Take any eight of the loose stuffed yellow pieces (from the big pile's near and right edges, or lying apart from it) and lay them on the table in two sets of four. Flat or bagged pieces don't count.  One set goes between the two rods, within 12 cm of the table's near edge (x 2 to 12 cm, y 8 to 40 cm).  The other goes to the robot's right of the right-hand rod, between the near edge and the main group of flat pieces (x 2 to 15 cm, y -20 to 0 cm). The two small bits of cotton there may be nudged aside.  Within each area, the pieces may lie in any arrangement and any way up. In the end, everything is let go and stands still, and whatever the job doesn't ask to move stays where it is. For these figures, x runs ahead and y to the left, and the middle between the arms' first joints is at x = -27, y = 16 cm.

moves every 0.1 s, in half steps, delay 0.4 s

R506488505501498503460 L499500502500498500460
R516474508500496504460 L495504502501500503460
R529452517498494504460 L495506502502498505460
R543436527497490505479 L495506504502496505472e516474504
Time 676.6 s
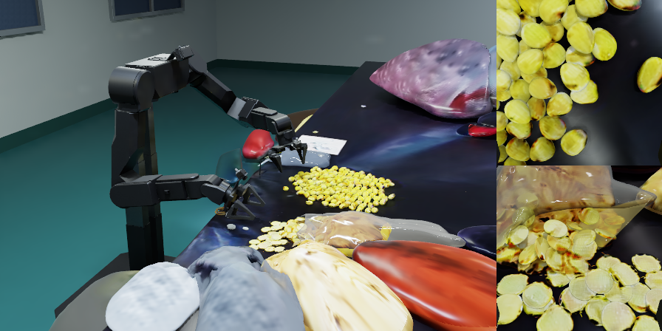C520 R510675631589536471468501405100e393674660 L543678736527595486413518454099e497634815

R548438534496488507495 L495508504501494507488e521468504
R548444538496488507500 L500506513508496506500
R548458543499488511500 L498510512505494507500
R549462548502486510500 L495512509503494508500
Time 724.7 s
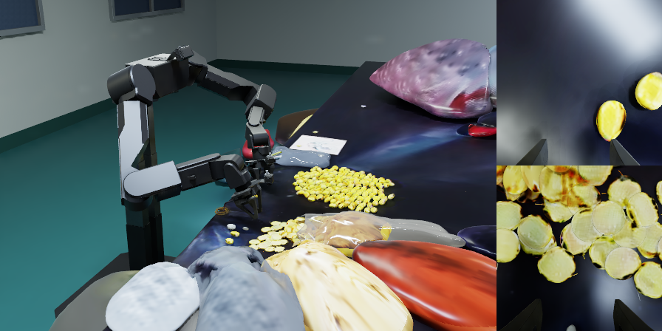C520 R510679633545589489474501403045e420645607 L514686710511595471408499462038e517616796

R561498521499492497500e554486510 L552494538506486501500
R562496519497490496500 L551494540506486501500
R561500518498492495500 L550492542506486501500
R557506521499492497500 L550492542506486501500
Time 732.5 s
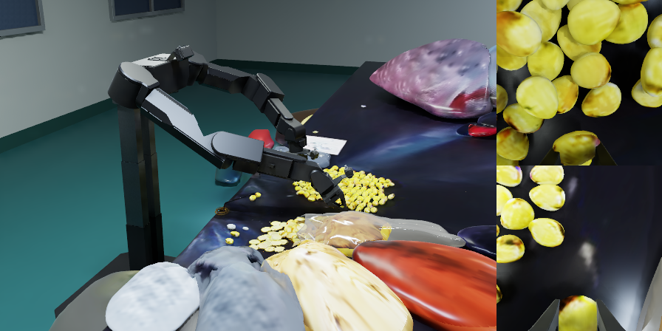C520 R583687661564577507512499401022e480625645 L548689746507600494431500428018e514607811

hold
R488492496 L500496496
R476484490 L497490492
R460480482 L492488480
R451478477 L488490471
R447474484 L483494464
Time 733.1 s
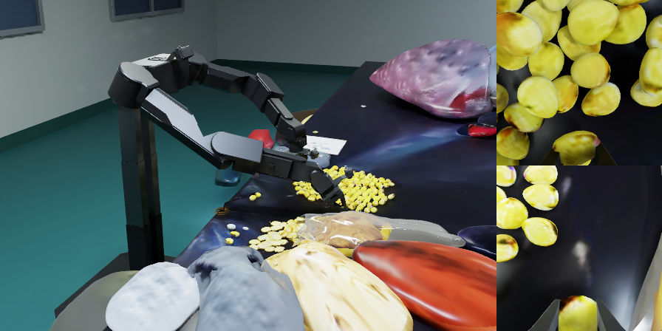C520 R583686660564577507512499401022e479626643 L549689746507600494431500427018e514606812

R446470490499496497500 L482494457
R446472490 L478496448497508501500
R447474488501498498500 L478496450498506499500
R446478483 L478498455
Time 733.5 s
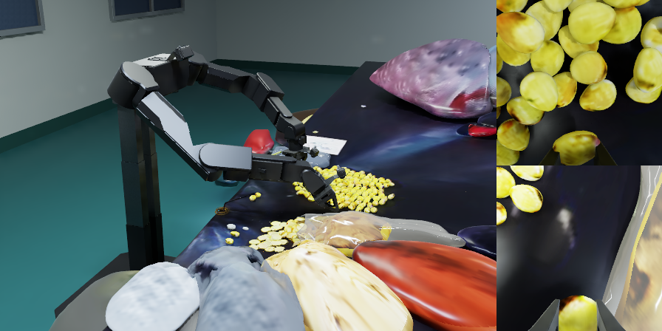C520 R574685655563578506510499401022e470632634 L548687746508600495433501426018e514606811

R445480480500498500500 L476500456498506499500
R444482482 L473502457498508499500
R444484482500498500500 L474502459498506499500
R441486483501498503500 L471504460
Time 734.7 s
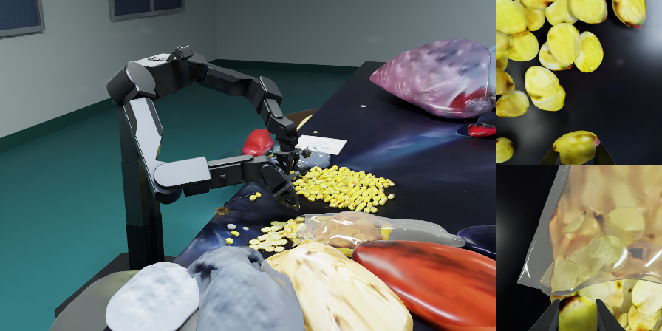C520 R539677642558581506511499401022e439639610 L539683730509599492434500425018e517609803

R439498478501500503500 L457512471499508502500
R439502482502500505500 L456512473501508503500
R440502480 L457510473
R441502479501500503500 L457510471500506500500
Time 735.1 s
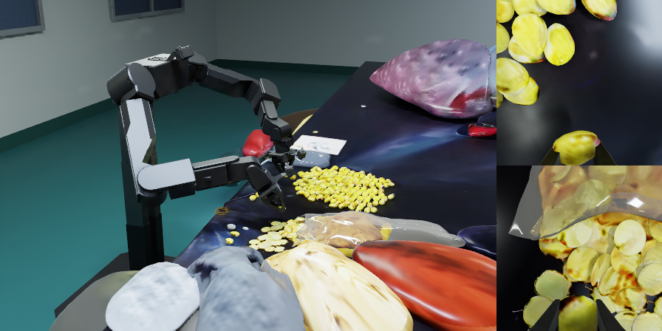C520 R528677638557582505512498401022e428640606 L534683727510599492434501425018e517611801

R439504478 L454512472498508499500
R442504477500498504500 L452514475499508502500
R439506478 L453514478501506503500
R442506477e443484488 L457512475500506500500
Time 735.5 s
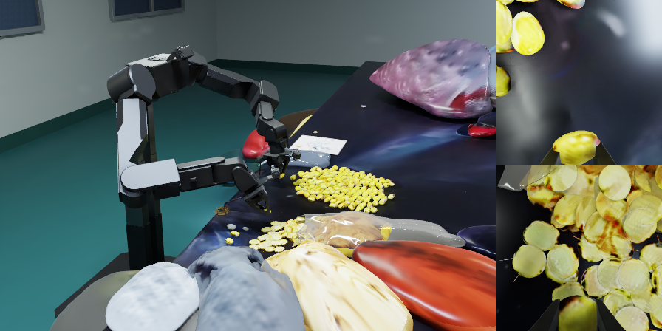C520 R516678633554584505511499401022e417638601 L529683724510599492434501425018e518612799

R439510479500500504500e442484490 L455514474500508500500
R440512480 L454518476499508502500
R443510479501500503500 L456520477499506502500
R440516476 L459524479
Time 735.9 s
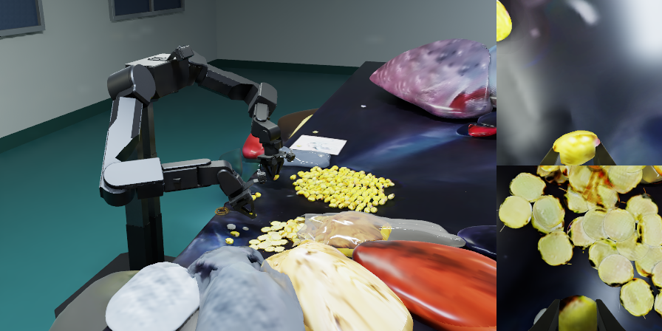C520 R504679628552585505512499401022e406634597 L524684722510599492434501425018e518615796

R442520477498500504500 L459526479500506500500
R447526481 L464530482500506500500
R456526484 L470530484499506502500
R466522487 L478526486
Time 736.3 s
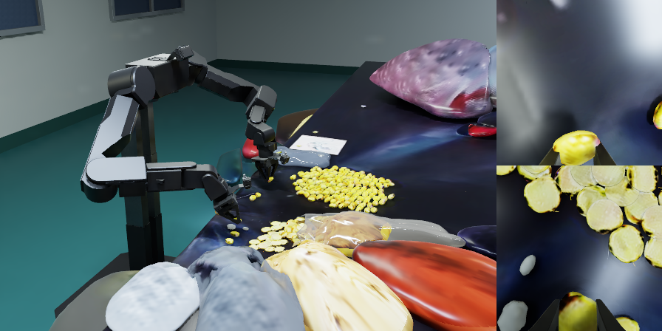C520 R492681624551586505511500401022e395629595 L518686720509599492433501425018e518617794

R474522489 L483524489
R483522489 L486522488
R487524491 L488522492
R487524486 L490522493
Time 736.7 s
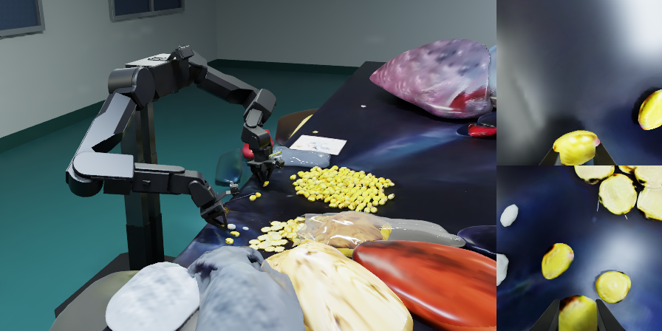C520 R483686620550586505511499401022e388624594 L514689718509599492433500426018e517621792

R488522485 L491520491
R490522484 L491520491
R494524486 L491520491
R493528487 L490520493
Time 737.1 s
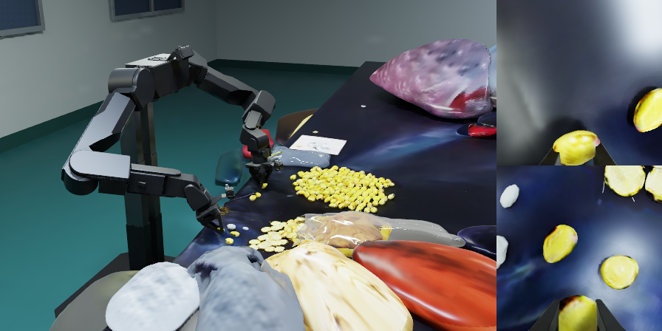C520 R480688620551586506512500401022e386623594 L513691718509599491432499426018e516622791

R493526492 L490520493
R494520495 L490516493
R496514495 L491514491
R497512496 L491512491
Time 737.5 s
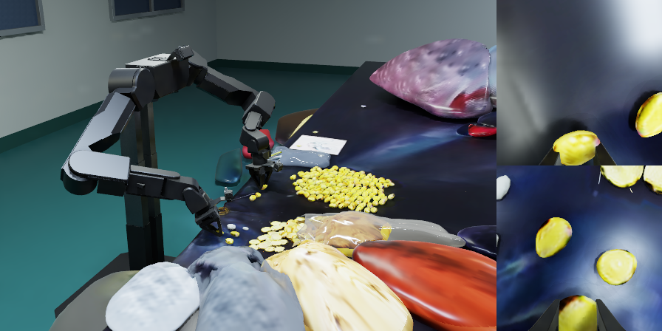C520 R480690619551586506512500401022e385623594 L513692718509599491432499426018e516623791

R497514496 L491514491
R499510497 L493512492
R499508502 L492510494
R500506504 L499504497
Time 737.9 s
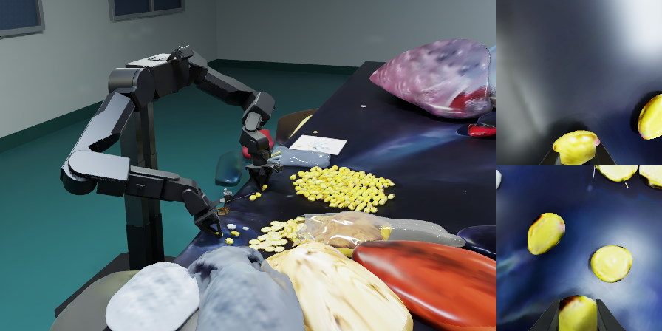C520 R479691618551586505511500401022e385624594 L513693718509599491433499426018e516623791

R499504506 L500504500
R500504504 L498502499
hold
hold
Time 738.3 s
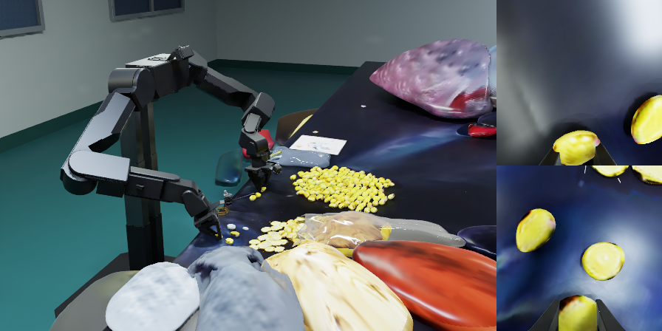C520 R479692617550586504510499401022e385624594 L512694717509599491432500427018e516624790

hold
hold
hold
R500500500501498503519 L500500500500500500519
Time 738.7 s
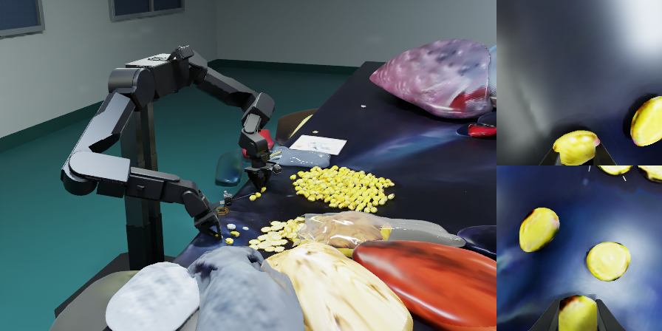C520 R479693618550586505511499401022e385624594 L512695717509599491431500427018e516624790

R500498500499500502519 L500500500501500498519
R502498496500502500513 L500500500500500500512
R502496501
R502496501
R502496501
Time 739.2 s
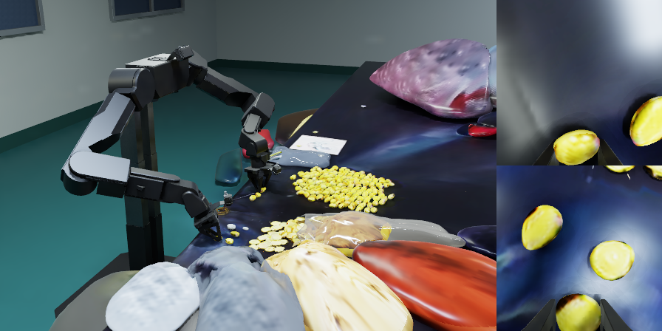C520 R479693618550587505511499401033e385624594 L512695717509599491431500427029e516624790

R502496501
R504480502 L502492501
R507466504 L502486501
R519444512 L508476502
R529430517 L512468502
R541426521499498493500 L519464503
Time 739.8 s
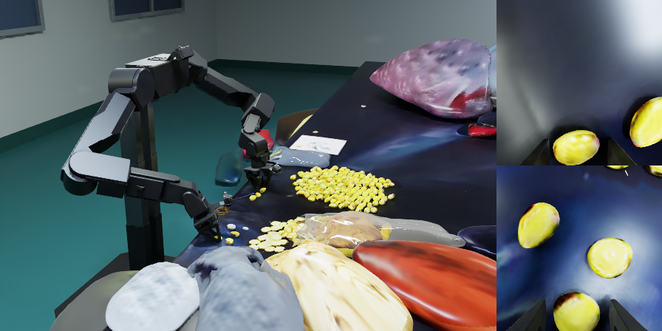C520 R478693618549587505511499401040e385624594 L512695716510599492431500428036e516624790

R542432528501498494500 L523466507500498500500
R546440537 L530472516502494501508
R549446548503496495500 L535476516500494500508
R552452552 L538480518500492500505
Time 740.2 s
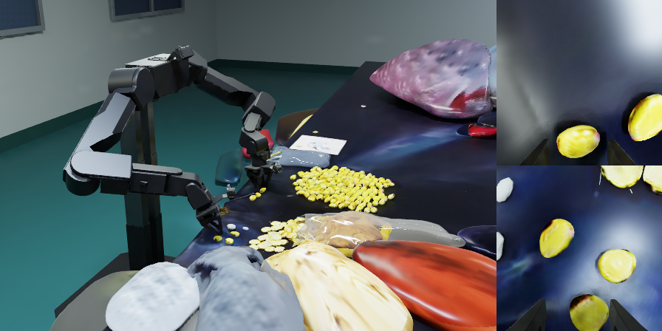C520 R480686620547588504511499401040e387624594 L512692716509599492431501428036e516623789

R551458549499496497500 L541484521502490501500
R547466556 L544486520504490502500
R548466554 L544488523504490502500
R547470556 L544490523502490501500
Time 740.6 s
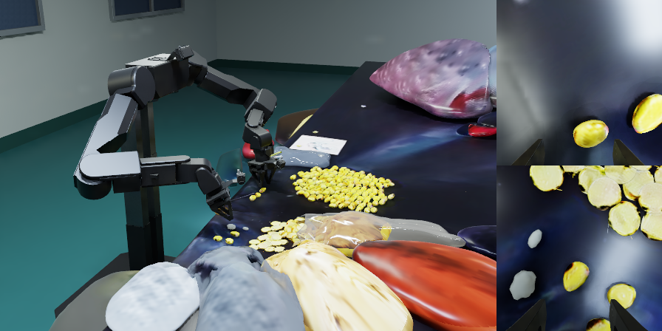C520 R489676625547588504510500400040e394627594 L515688717507599492432499427043e518620791

R547474556 L545490526502490501500
R547478558501498498500 L543492525504490502500
R546484555 L544490523504490500500
R546488555 L544492523504490500500e506472510
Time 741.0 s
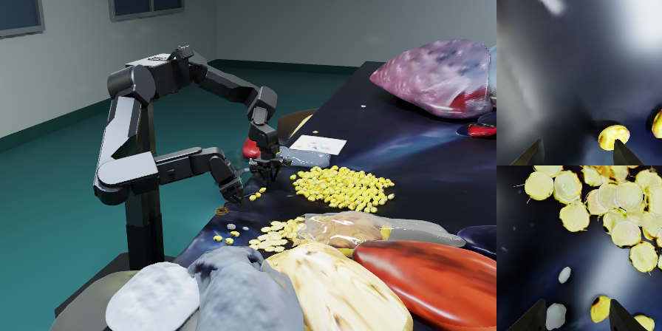C520 R498670634547588504510499401040e406633597 L520687719505600494434499425043e518617792

R543496552501500503500e575496516 L542492524502488501500
R544500550e576488515 L545492530504490500500
R543500547 L537498533504490505500
R542506553498500504500 L541494530504488502500
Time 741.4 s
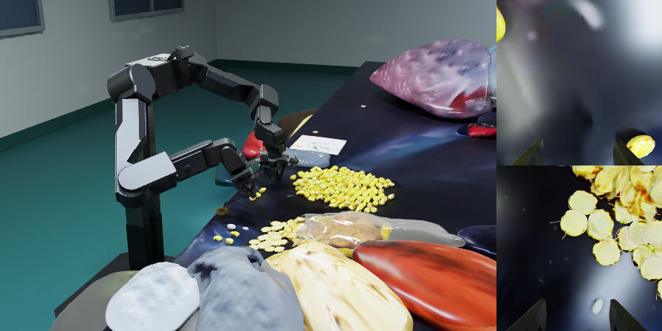C520 R506666645548588505511500401040e418638602 L525686721502600496437499422043e518615794

R540510557 L543490529504488502500
R542510553e569488527 L541490530504490502500e505472512
R540512548499500502500e567480523 L540492532502488501500e505470512
R536514548497498505500 L540492536504490500500
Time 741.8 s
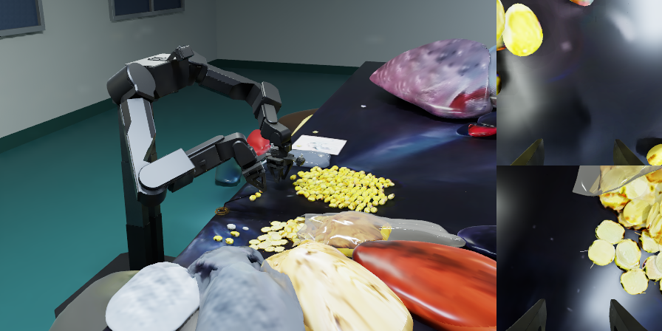C520 R515665655547588505511500401040e432638606 L531686725500600498440499420043e519613795

R538518553 L533498540506490501500
R535522559 L529500540505490503500
R537520551498502504500e557488538 L527498539505490503500
R539520547e558480537 L528498542505488503500
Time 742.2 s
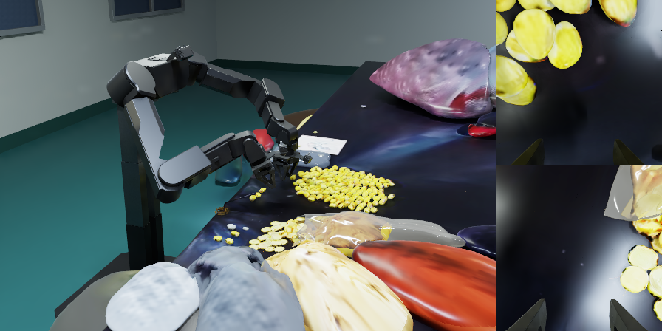C520 R522667665546589505511500401040e445638613 L536685727498600499445498417043e520609796

R539518547 L526496541504490502500
R532526551498500504500 L525496542504490502500
R531530554 L523496543504490502500e500474518
R532530551499502506500 L521496542504490502500e500474518
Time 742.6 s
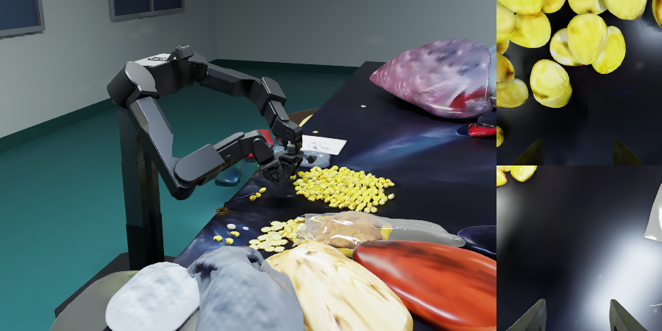C520 R529670677545589505511501401040e454639621 L540686732495600502448499414043e520608797

R534528547e542488549 L522496545504492500500
R535528545e540486548 L515500546504492502500
R532528543 L512502547503492504500
R529530544 L507502544503492504500
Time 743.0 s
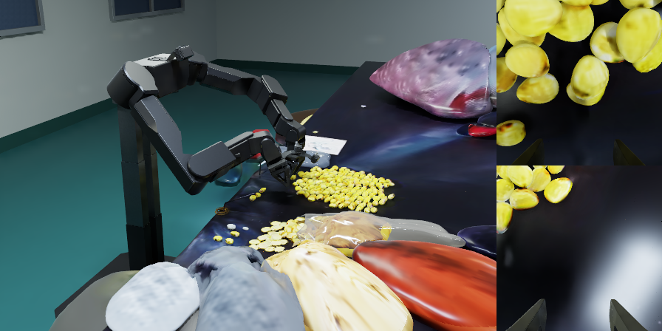C520 R535675688543590506512501401040e463638631 L542686737492600503452499412043e519606800

R524530541 L506502541504492502500
R517526529 L505500534504494502500e497484514
R512524520 L502502530504494502500e499482511
R510522516 L506500528
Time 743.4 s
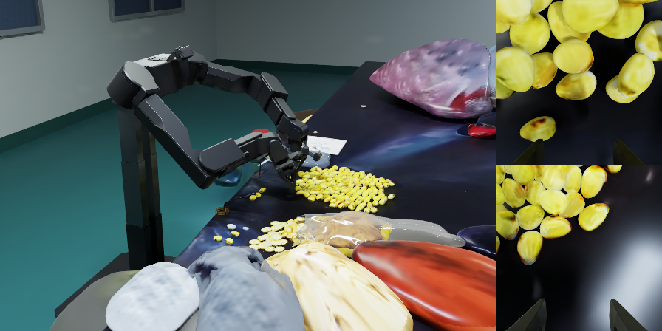C520 R542679698544590505511500401040e470637640 L544686743491600504455499411043e519604802

R507520517499500506500 L509492525
R505516516 L508494524
R504512509 L505496521500496500500
R505510507 L504496518
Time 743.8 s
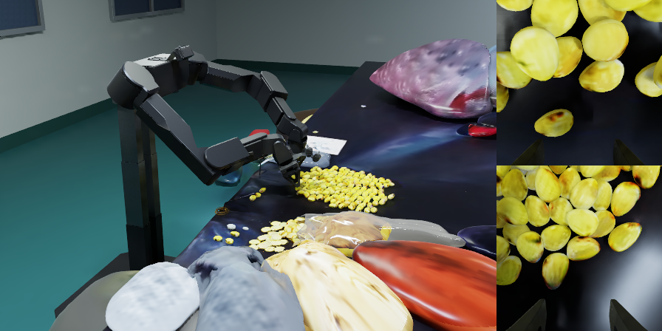C520 R546682704543590505511500401040e473638648 L543688747489599506457500410043e518603804

R506510510 L503496520
R507510513 L503498520502496501500
R505508512 L502498519
R503506504 L502498514
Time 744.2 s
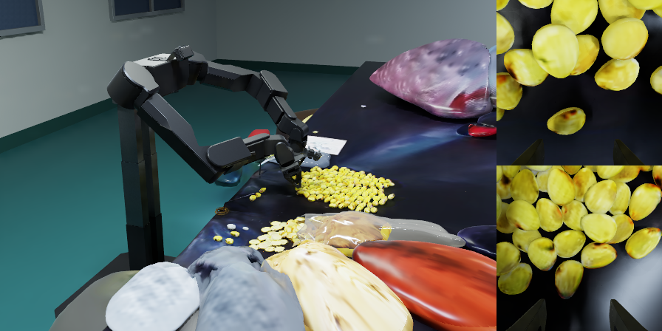C520 R547684707542591505511500401040e474638652 L544688749489599506457500409043e518602805

R501506498 L503498515e500486504
L502498514
L508494515
L506494510
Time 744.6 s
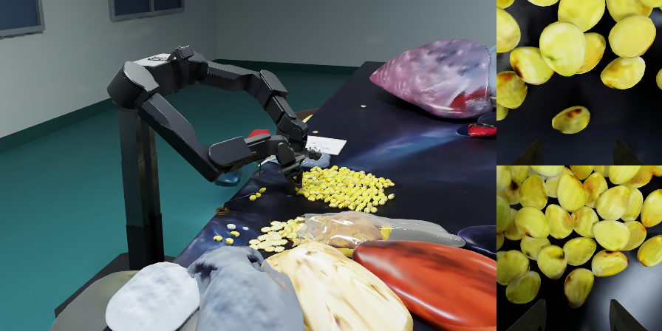C520 R548685709542591505511500401040e475638654 L544688750489599506458500409043e518602806

L504496505
L504498502
hold
hold
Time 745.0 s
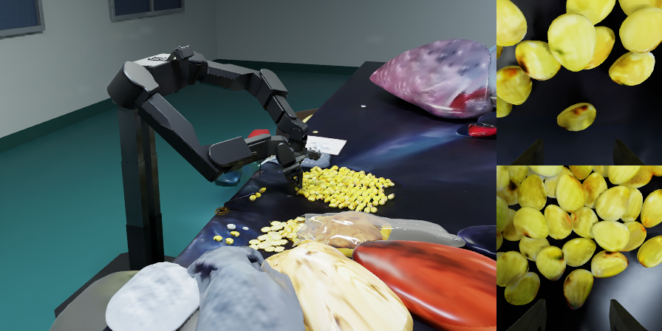C520 R548686709541591505511500401040e475638654 L544688751488599506459501409043e518601806

hold
hold
hold
hold
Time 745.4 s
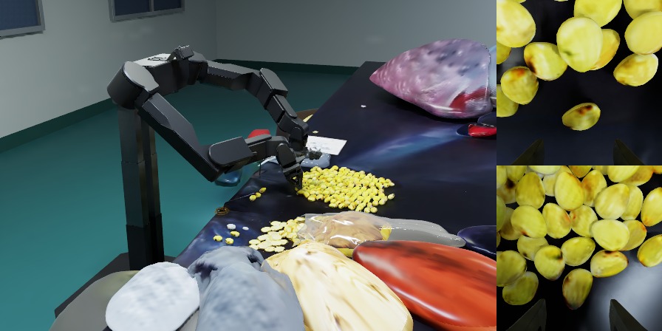C520 R548686709541591505511500401040e475638654 L544687751489599506459501409043e518601806

hold
R504504502 L498506499
R505510503499502497500 L496510498499498502500
R504518502 L495518497
R497526501 L496524495
R497530496 L492530494
R493536496 L491532491
R491534500 L491528486
R490528502 L490526481
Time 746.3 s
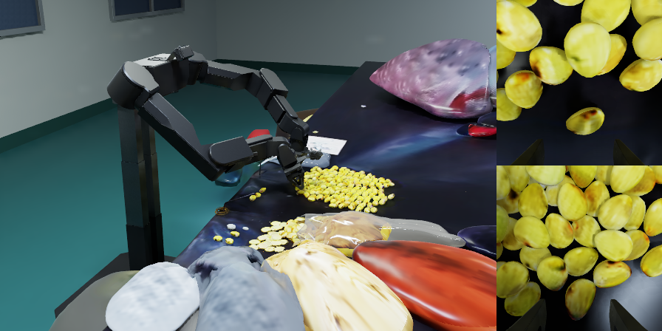C520 R550687710543590504510500401040e475638655 L545688752489599506460501408043e518601806

R492522503 L490520481
R492518503 L490516484
R491516500e501500498 L490512484
R491514500e499498497 L491510482
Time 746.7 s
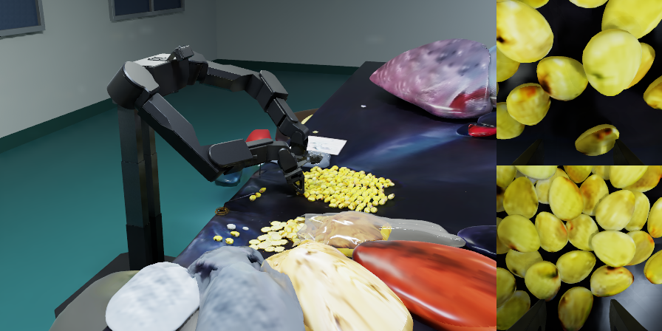C520 R550691709543590504510499401040e475639656 L545693754489599506461501408043e517603806

R496508495499500502495 L490508481499504502495
R500504491499500502495 L490508481499504502495
R498504490499502502492 L490508481499504502492
R498504490500502500492 L490508481499504502492
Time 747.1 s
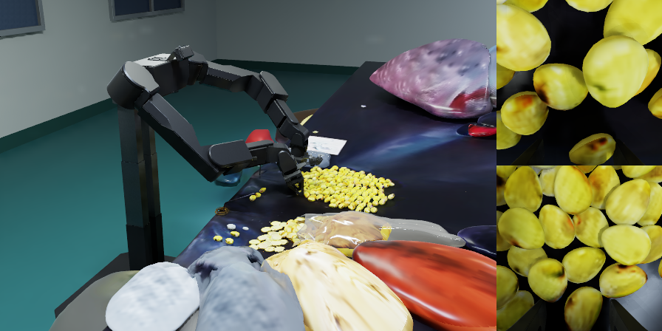C520 R549693711542590505511501401040e475639657 L545694754489599506461501408043e517604805

R499502493500500500492 L491506486499502502492
R498502495500500500492 L497502496500502500492
R498502495500500500492 L498502499500502500492
R498502495500500500492 L498502499500500500492
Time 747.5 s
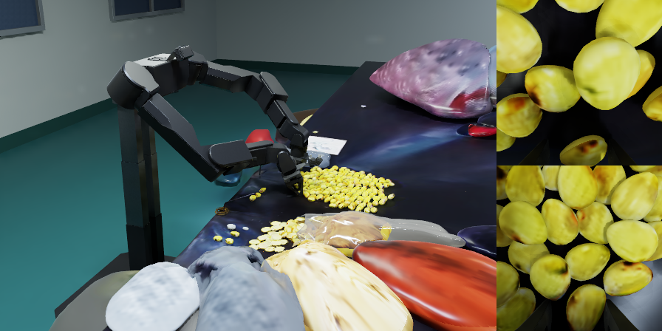C520 R549694711542591505511500401031e475639657 L545695753488599506461501408034e518604805

R501500494500500500492 L498502499500500500492
R501502494500502500493 L498502499500500500492
R501502494500502500495 L497502501500500500492
R498502495499500502495 L498502499500500500495
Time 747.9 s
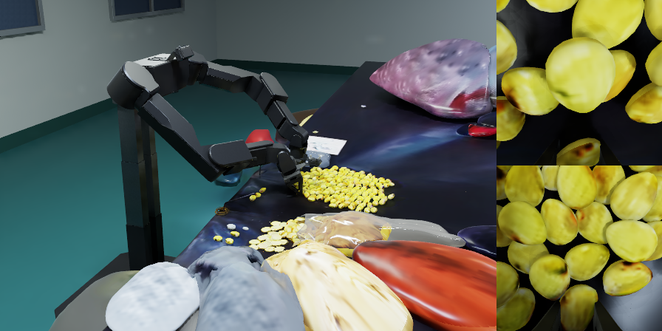C520 R549694711542591505511500401018e475639657 L544695751488599505460500408022e518605804

R500500496498500499506 L497502501500500500506
R500490496 L497490501
R500478496 L497480501
R500464500 L502464501
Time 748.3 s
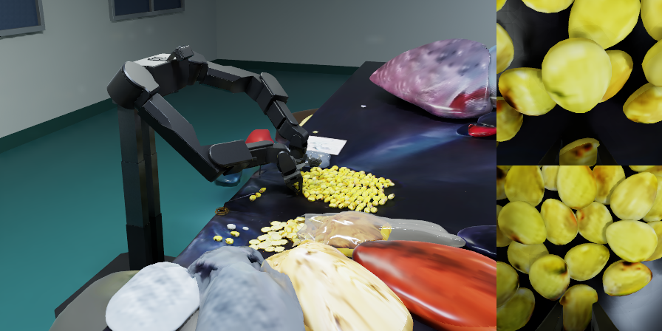C520 R549694711542591505511500401016e475639657 L544695751488599505460500409020e518605804

R505448507 L503452499
R509456514 L510458503
R509474514 L509476509
R502492510 L504488509
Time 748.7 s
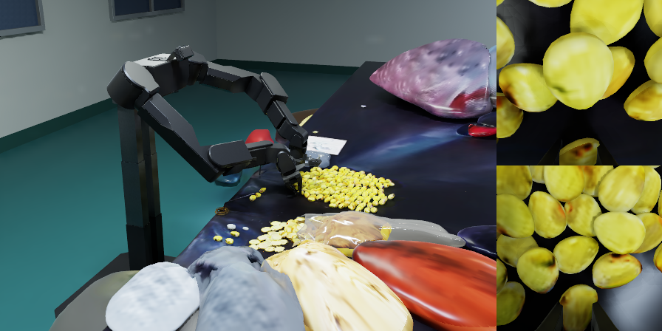C520 R548693709540591504509500400016e475639656 L543694751487599506460500408020e518605804

R502492510 L504490509
R500492509 L504490509
R502492510 L504490509
R500494509 L505490507
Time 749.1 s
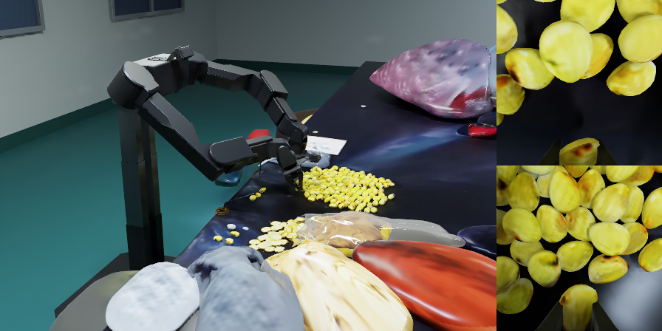C520 R549688709541591504510500400016e476637654 L543690750488599506459500409020e518602805

R500496509 L505492503
R500496509 L503496499
R501498507
R500498504
R500498504
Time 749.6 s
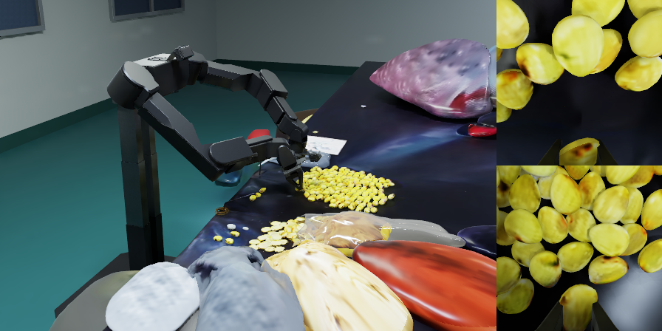C520 R549688709542591504510500401016e476637654 L544689751488599506460500408020e518602806

R500498504
R500498504
R500498504
R500498504
R500498504
R500498504
R500498504
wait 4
R492490489 L502494496
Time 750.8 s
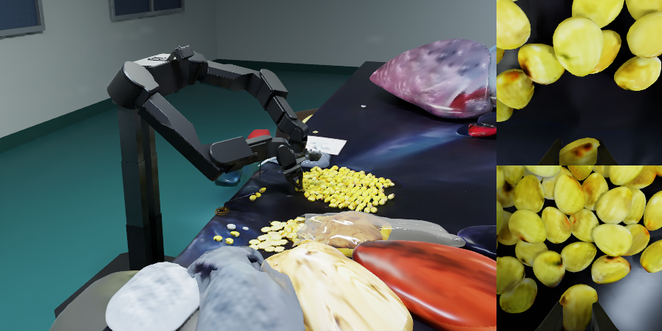C520 R549687710542591504510500401016e476637654 L544689751488599506460500408020e518601806

R485480481 L502490492
R475472462 L504488484
R470474432 L502490474
R466476422 L502494465498504499500
R464474430 L501496455496508498500
R463470440 L498498452496510498500
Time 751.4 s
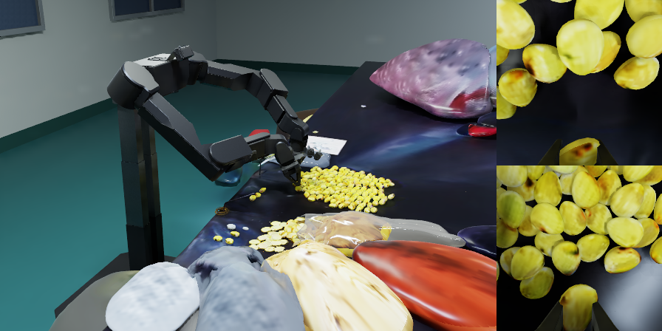C520 R546684711542591506512501401016e475637653 L544687751488599506460501408020e518601805

R462472440 L498496456497510496500
R462474435 L497498458497512496500
R461476432e473474430 L492498455496514495500
R463476433e473470430 L486500457496514495500
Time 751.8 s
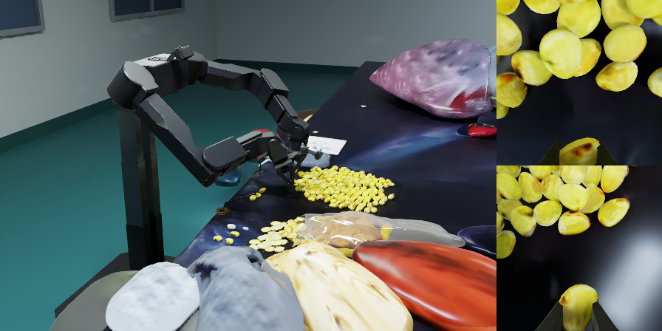C520 R539679700541591505511501401016e471636641 L545686748489599506459500409019e519600803

R459476436 L481500459495514497500
R456480437 L478500459497514496500
R453484438 L476502460497516496500
R453486435e462468435 L470504462495516497500
